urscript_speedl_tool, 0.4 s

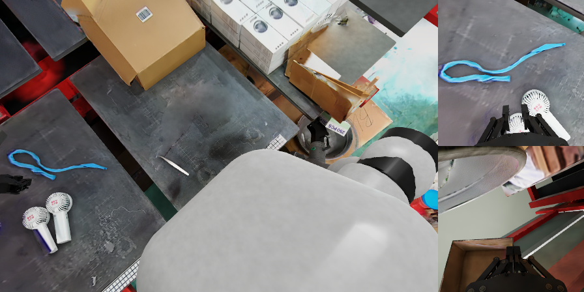R 402 1032 469, 25 28 93, -86 -37 34, 2. L -492 691 147, 10 94 32, 95 0 -30, 18. Camera 816, 0 95 33, 100 0 0

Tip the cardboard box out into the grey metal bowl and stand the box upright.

speedl(in_tool([-0.088, 0.033, -0.033, -0.31, -0.30, -0.15]), a=5) # right
rq_move(255) # right
speedl(in_tool([0.000, 0.000, 0.000, 0.00, 0.00, 0.00]), a=5) # left
rq_move(187) # left
